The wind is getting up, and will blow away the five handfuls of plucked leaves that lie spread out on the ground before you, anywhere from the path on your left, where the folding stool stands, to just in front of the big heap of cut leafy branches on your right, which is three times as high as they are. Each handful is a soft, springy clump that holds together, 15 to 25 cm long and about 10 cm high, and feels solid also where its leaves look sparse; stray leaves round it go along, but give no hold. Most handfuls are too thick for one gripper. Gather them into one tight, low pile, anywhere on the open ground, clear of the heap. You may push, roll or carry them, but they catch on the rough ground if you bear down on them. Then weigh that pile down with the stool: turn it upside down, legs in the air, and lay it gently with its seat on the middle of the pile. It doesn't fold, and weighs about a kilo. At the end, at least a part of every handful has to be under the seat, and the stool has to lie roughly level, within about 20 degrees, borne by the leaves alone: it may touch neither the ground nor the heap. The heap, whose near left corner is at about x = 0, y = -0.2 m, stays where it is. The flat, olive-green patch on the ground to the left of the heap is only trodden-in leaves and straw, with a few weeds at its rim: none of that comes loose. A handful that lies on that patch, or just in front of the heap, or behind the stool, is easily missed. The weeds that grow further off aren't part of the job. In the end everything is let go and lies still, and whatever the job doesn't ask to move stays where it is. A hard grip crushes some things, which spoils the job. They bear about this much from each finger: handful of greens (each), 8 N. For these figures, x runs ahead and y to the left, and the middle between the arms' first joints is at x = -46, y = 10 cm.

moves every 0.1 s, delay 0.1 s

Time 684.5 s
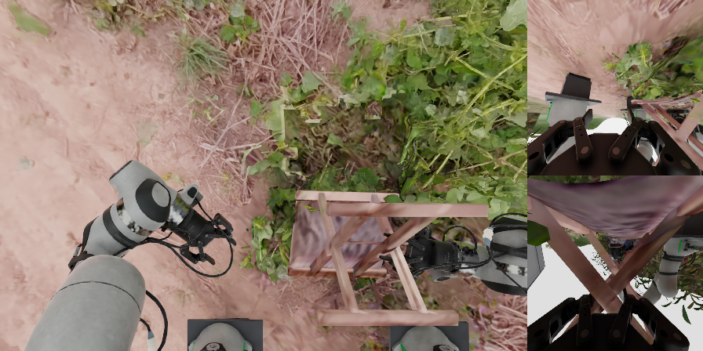C588 R571692210403484518481504402055e630586186 L470709200556553437575499566076e454576177

R488519483502497498490
R488519483502497498490
R489519484502497498490
R489519485501497498490
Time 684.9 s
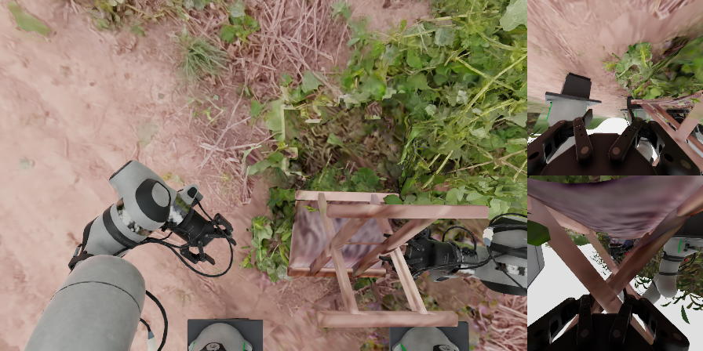C588 R570692210403483518481505402055e630586186 L470709200556553437575499566076e454576177

R488519486501497497490
R488519486501497497490
R489519486501497497490
R489519486501497497490
R489519486501497497490
R489519486501497497490
R489519486501497497490
R489519486501497497490
R489519486501497497490
R489519486501498497490
R500500500500500500490
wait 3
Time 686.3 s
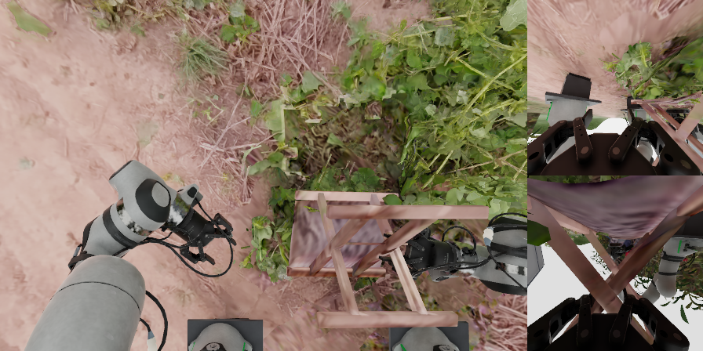C588 R570692210403483517482505402055e630587187 L470709200556553437575499566076e454576177

hold
hold
hold
hold
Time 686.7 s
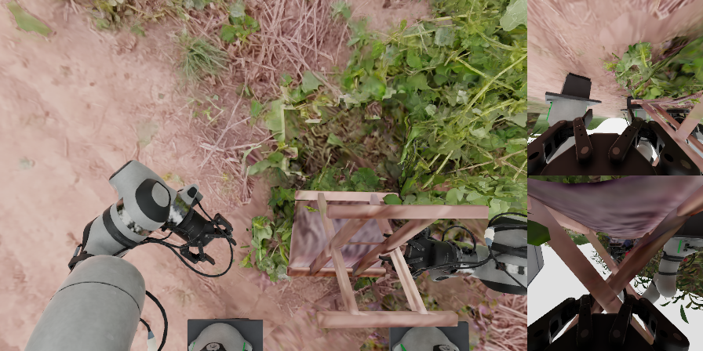C588 R570692210403483517482505402055e631587186 L470709200556553437575499566076e454576177

hold
hold
hold
hold
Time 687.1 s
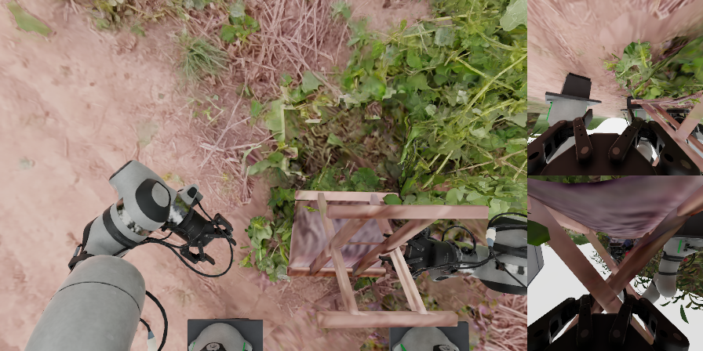C588 R570692210403483517482505402055e631587186 L470709200556553437575499566076e454576177

hold
R499502497
R498503495
R498505493
R497507492500499501490
R497508491
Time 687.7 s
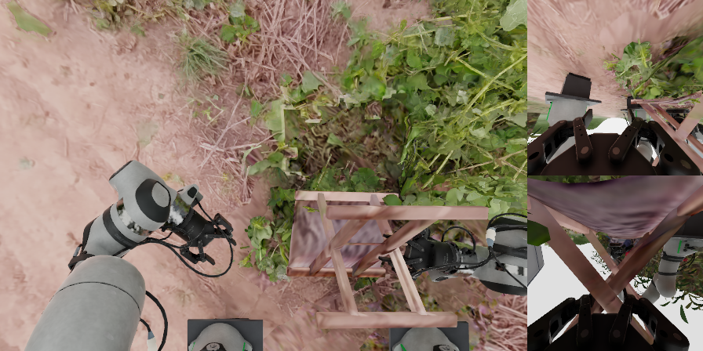C588 R570692209403483517481505402055e631587186 L470709200556553437575499566076e454576177

R496509490
R496511489
R495512488500499502490
R495512489
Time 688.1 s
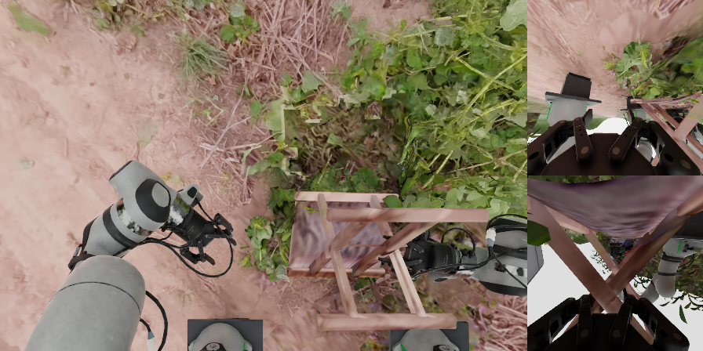C588 R570692209403482517481506402055e632587187 L470709200556553437575499566076e454576177

R494511490
R494511491
R494511492
R494511492498497500490
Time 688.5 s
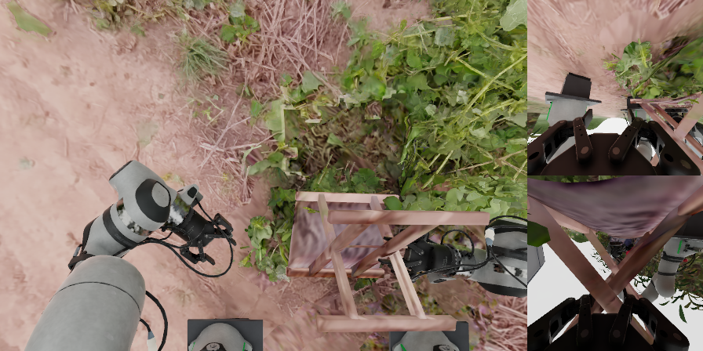C588 R570692208404481518480507402055e633588187 L470709200556553437575499566076e454576177

R494511492498497500490
R494511493498497500490
R494511493498497500490
R494511493498497499490
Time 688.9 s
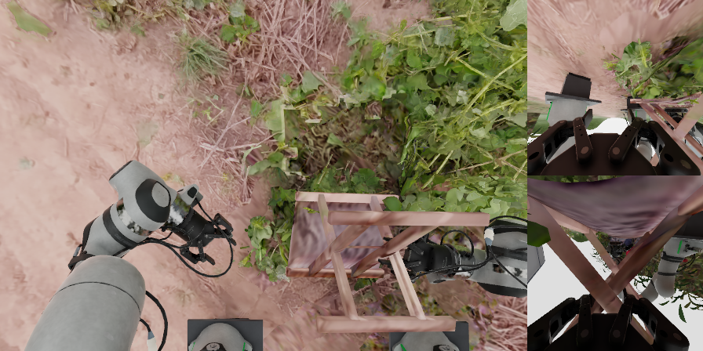C588 R570692207404480518480507402055e633589188 L470709200556553437575499566076e454576177

R494511494498497499490
R495511494498497499490
R495511494498497499490
R495511494498497499490
R495511494497497499490
R495511494497497499490
R495511494497497499490
R495511494497497499490
R498507495499499500535
R501503495500500500535
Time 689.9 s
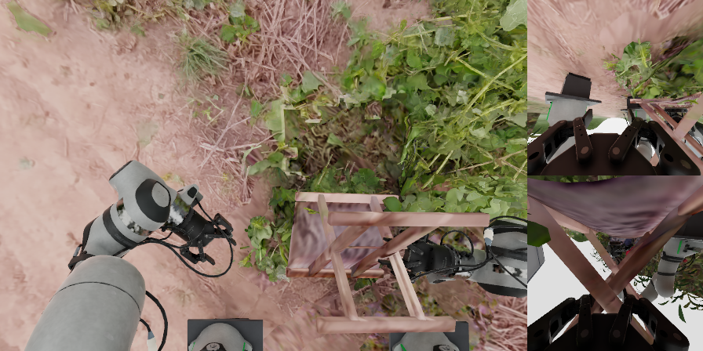C588 R570692207404480518480507402055e633589188 L470709200556553437575499566076e454576177

R501503495500500500535
R501502496500500500528
R502502497500500500516
R503501499
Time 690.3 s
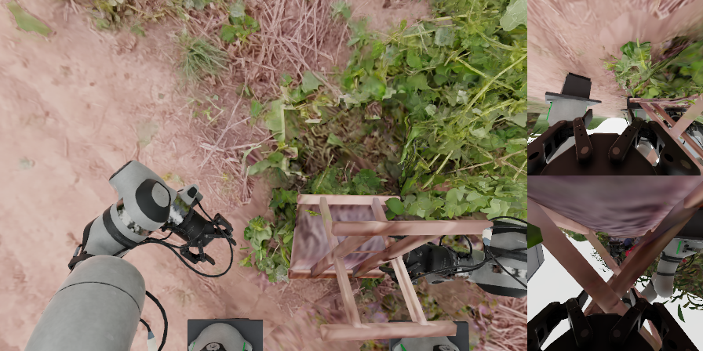C588 R570693207404480518480508402088e633589188 L470709200556553437575499566076e454576177

R503501499
R503501499
R503501499
R502501499
R502501500
R502501500
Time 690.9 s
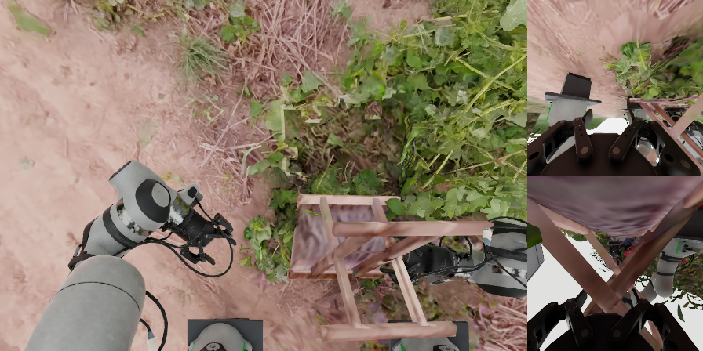C588 R570693206404480518481508402090e633589188 L470709200556553437575499566076e454576177

hold
hold
hold
hold
hold
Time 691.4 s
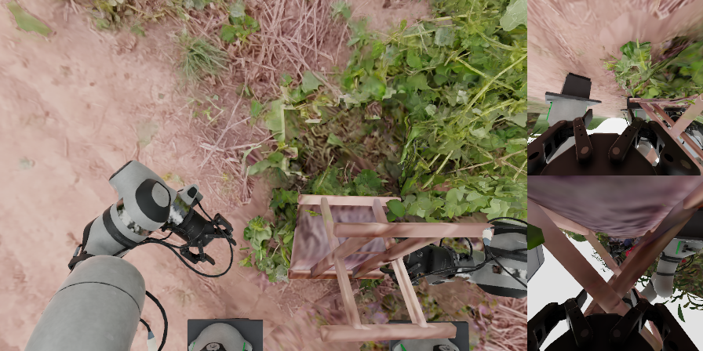C588 R570693206404480518480507402090e633590188 L470709200556553437575499566076e454576177

hold
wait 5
R502500499
R504500498
R507501497
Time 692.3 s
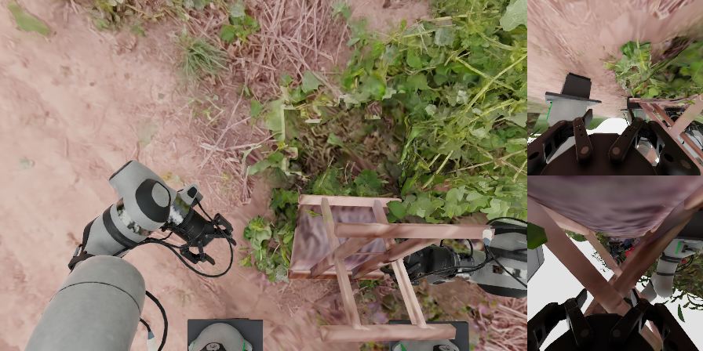C588 R571693206404480518480508402090e633590188 L470709200556553437575499566076e454576177

R508502496
R509503496
R509503495
R507502497
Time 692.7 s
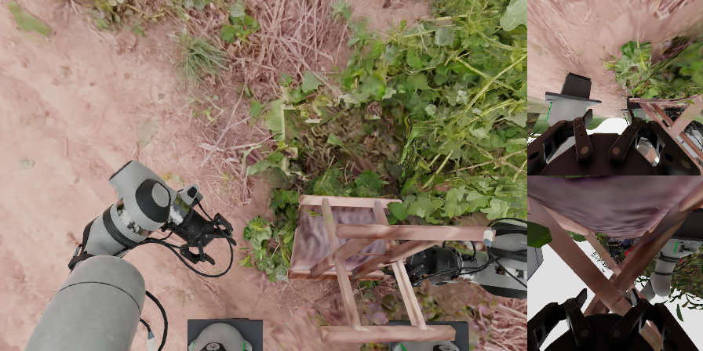C588 R573694205403480517481508402090e634590188 L470709200556553437575499566076e454576177

R505501499
R503501500
hold
hold
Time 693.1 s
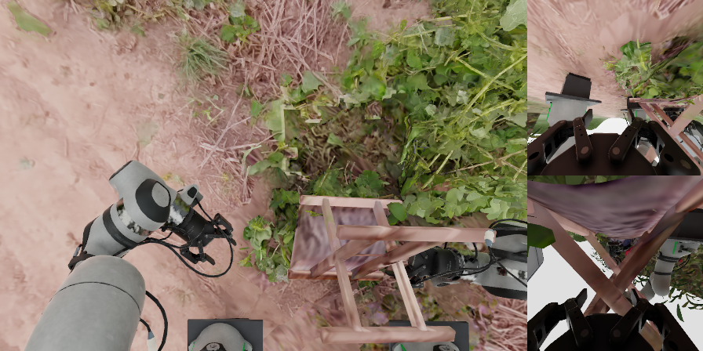C588 R574694204404480517481508402090e635590188 L470709200556553437575499566076e454576177

hold
hold
hold
hold
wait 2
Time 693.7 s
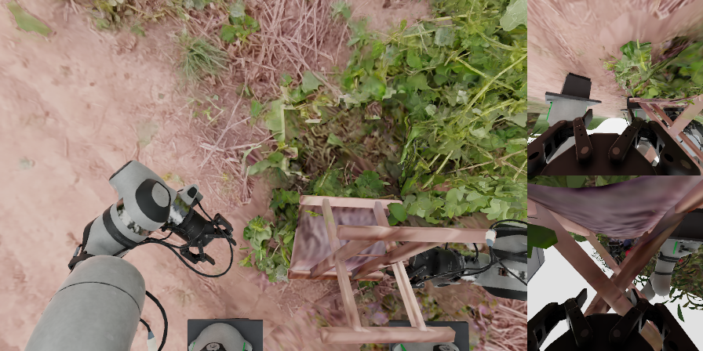C588 R574694204404480518480508402090e635591189 L470709200556553437575499566076e454576177

hold
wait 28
R497500499502502500500
R494500497504503501500
R492501496506504502500
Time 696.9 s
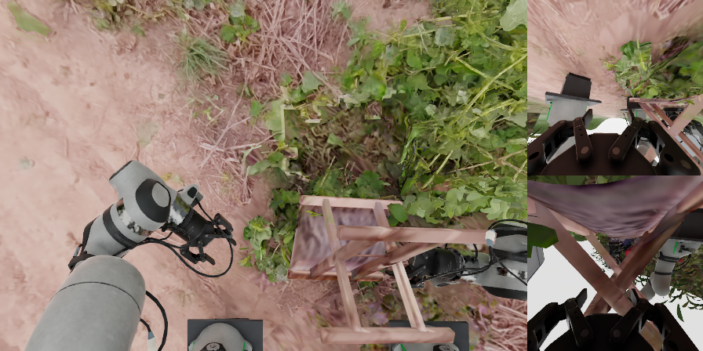C588 R574694204404479518480509402090e635591189 L470709200556553437575499566076e454576177

R492501497504504502500
R495501498502504502500
R497500500500503502500
R499499502500503502500
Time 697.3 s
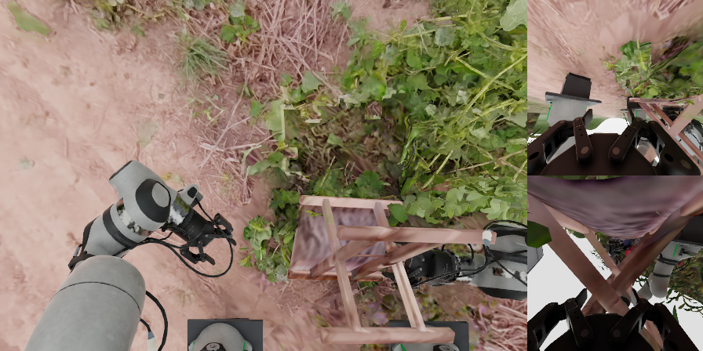C588 R572695203404478517479513403090e636592190 L470709200556553437575499566076e454576177

R499498503500503501500
R499497503500503501500
R499498503500503501500
R499498503
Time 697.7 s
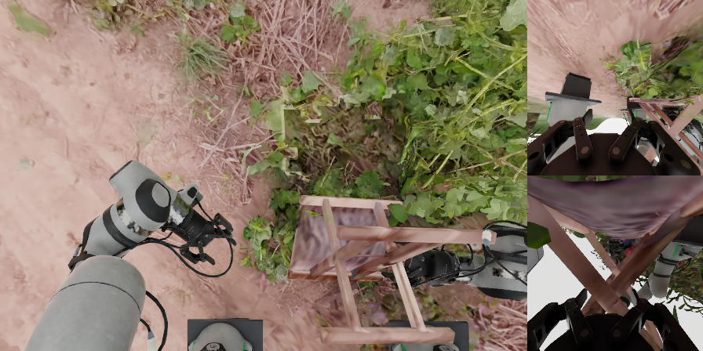C588 R572695203404477518479513403090e636592190 L470709200556553437575499566076e454576177

R499498502
hold
hold
R500500500500500500460
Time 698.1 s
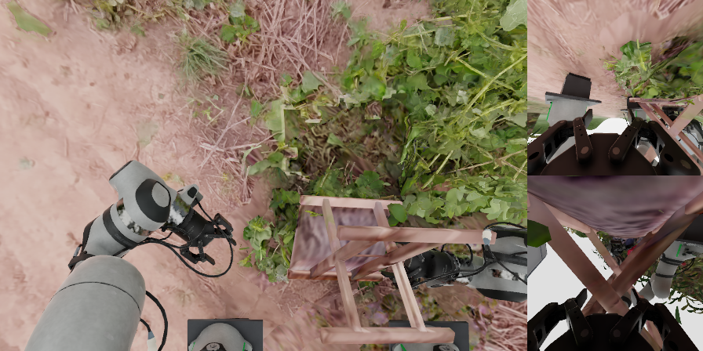C588 R572694203405477520477513404090e636592190 L470709200556553437575499566076e454576177

R500500500500500500460
R500500500500500500460
R500500500500500500460
R500501501500500500460
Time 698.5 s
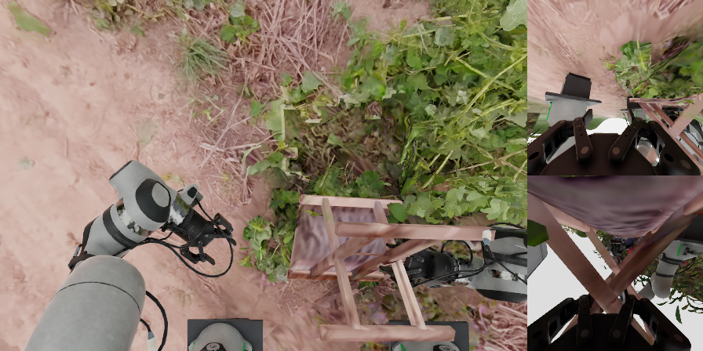C588 R572694203405476520476512404057e636593190 L470709200556553437575499566076e454576177

R501502502501500499460
R501502502501500499460
R501502502501500499460
R501502502
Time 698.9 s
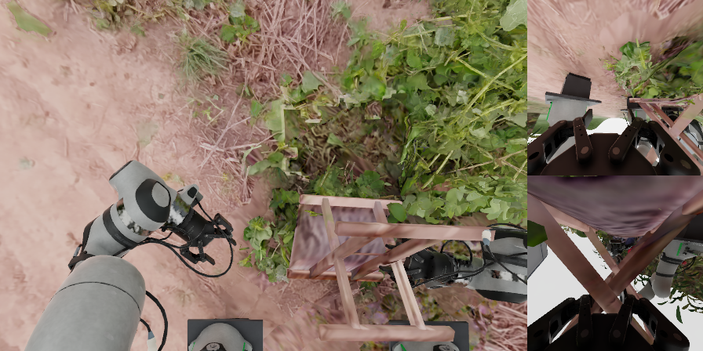C588 R572694203405476520476512404055e636593190 L470709200556553437575499566076e454576177

R501502502
R501502502
R501502502
R501502502
R501501502
R501501502
R501501502
R499498503
R497495503
R495492504
R494489505
R492488506500498499490
R491487506500496498490
R489486507499493497490
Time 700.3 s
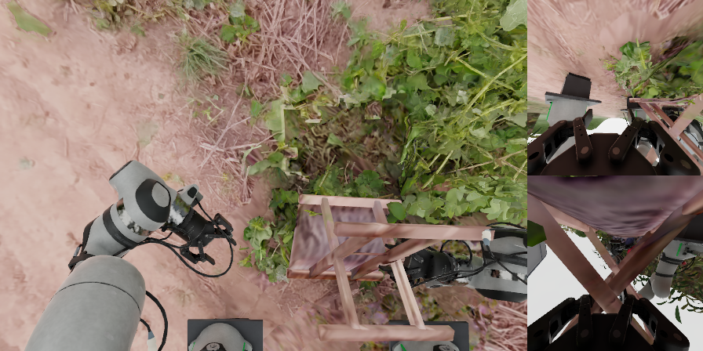C588 R571694203405476519477513403055e636592190 L470709200556553437575499566076e454576177

R488485506499490496490
R488485505499490496490
R487486502499488496490
R486486500498487496490
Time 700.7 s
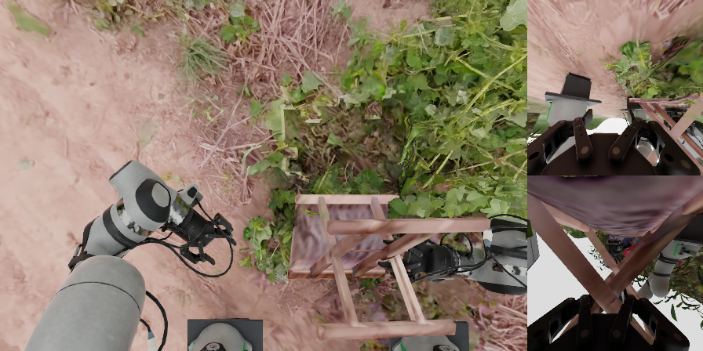C588 R570692206403479514483513402055e633590188 L470709200556553437575499566076e454576177

R489487497498489497490
R491489494498491498490
R493491490498493499490
R494492489498494499490
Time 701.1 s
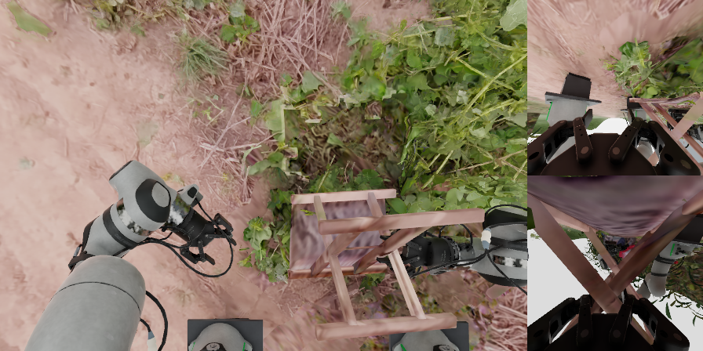C588 R568691209402481508489514402055e631587187 L470709200556553437575499566076e454576177

R495492488498495500490
R495492488498495500490
R495492489498495500490
R495492489498495500490
R495493489497496500490
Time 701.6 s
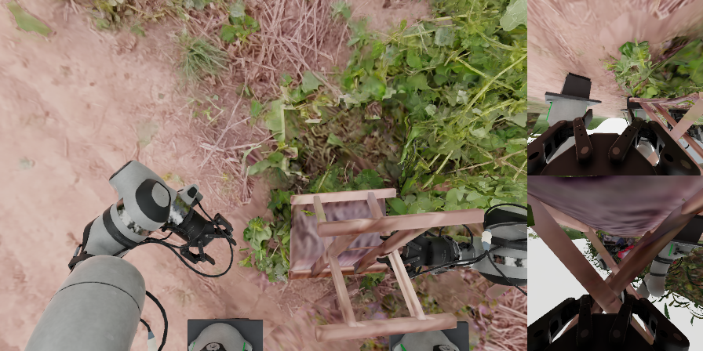C588 R568691208402482507491514401055e630586186 L470709200556553437575499566076e454576177

R495494489497497501490
R496495490497498501490
R497497493
R499498497
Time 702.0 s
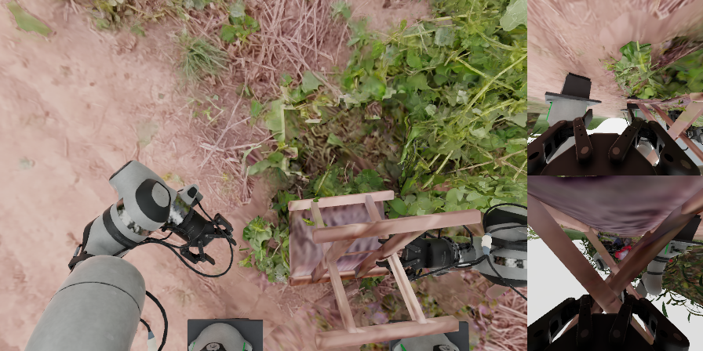C588 R567689206401483504494513401055e629585185 L470709200556553437575499566076e454576177

hold
R502499501
R502496504
R504495507501502503490
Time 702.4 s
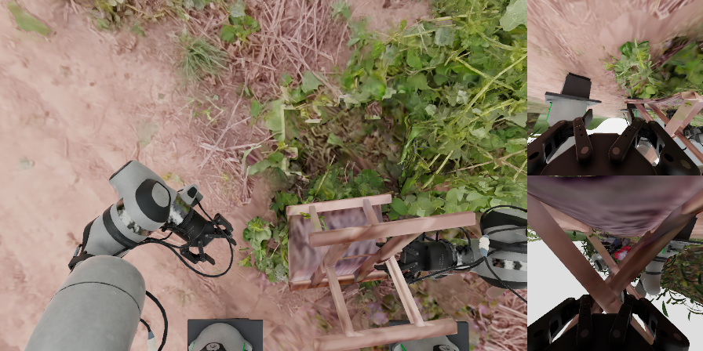C588 R566690204401484503496511401055e629584185 L470709200556553437575499566076e454576177

R504495507501502503490
R504495507501502503490
R504495507501502502490
R504496507501502502490
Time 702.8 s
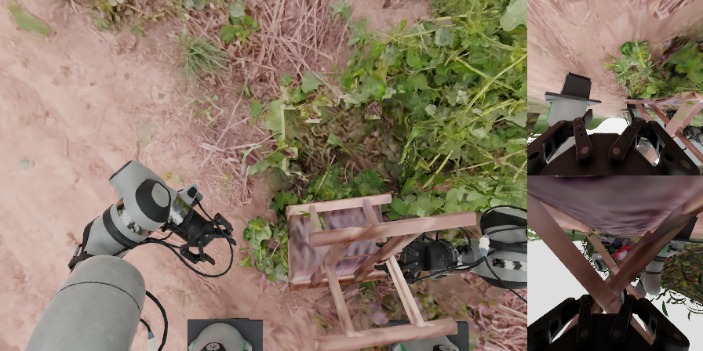C588 R566690204401484503496511401055e629584185 L470709200556553437575499566076e454576177

R503497506
R502498504
R501500503
hold
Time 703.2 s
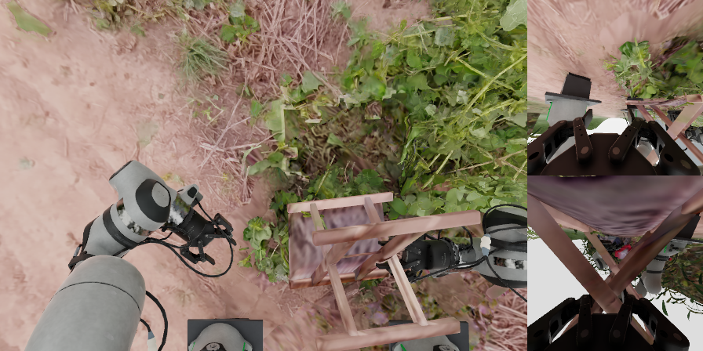C588 R567689205402482503495512401055e629584185 L470709200556553437575499566076e454576177

hold
hold
hold
hold
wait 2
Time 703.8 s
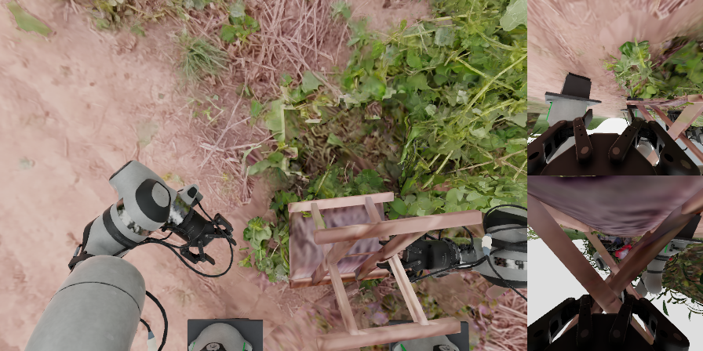C588 R567689206402482504494512401055e629585185 L470709200556553437575499566076e454576177

hold
hold
hold
hold
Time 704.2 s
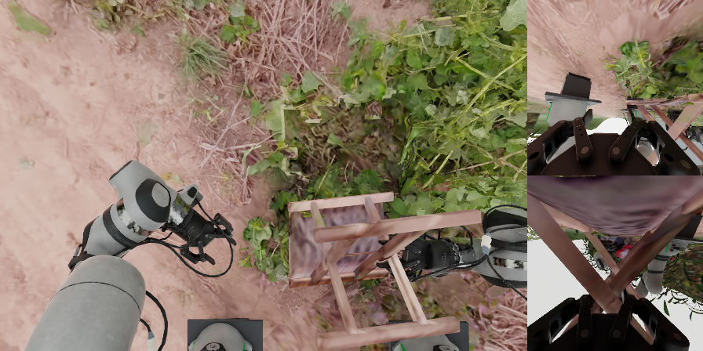C588 R567689206402482504494511401055e629585185 L470709200556553437575499566076e454576177

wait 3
R500502500
R499505500
R499507500
R498509500
R498511501
R498512501
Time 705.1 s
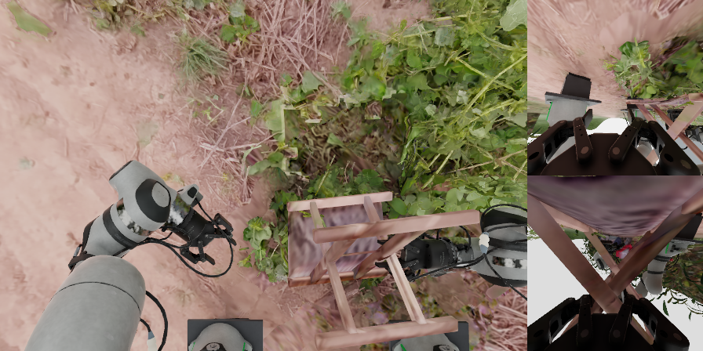C588 R566690206402482504494512401055e629586186 L470709200556553437575499566076e454576177

R498512501
R498512501
R499511501
R498510500
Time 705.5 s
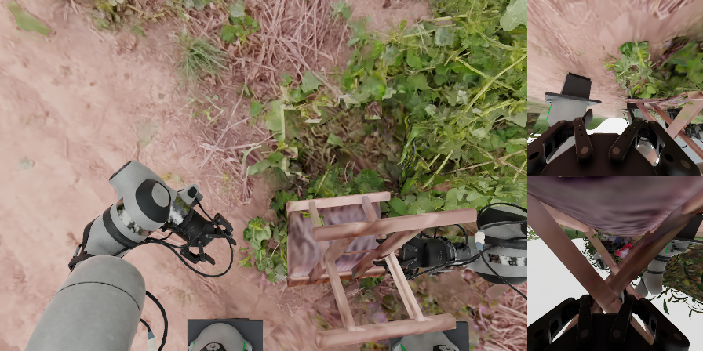C588 R566692206402480504494511401055e630588188 L470709200556553437575499566076e454576177

R498509500
R498509499
R498509499
R498509499
R498509499
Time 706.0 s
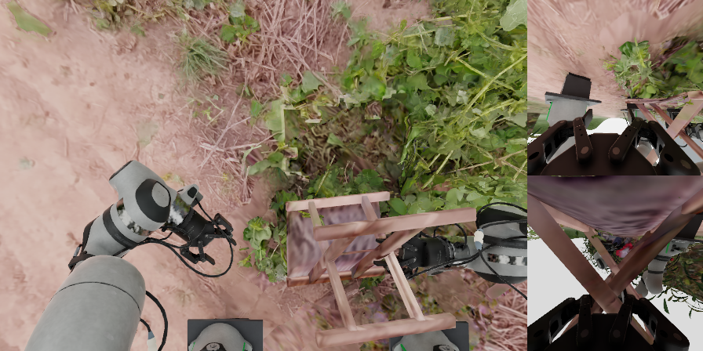C588 R566692206402480504493511401055e630589189 L470709200556553437575499566076e454576177

R499509500
R499508500
R499508500
R499508500
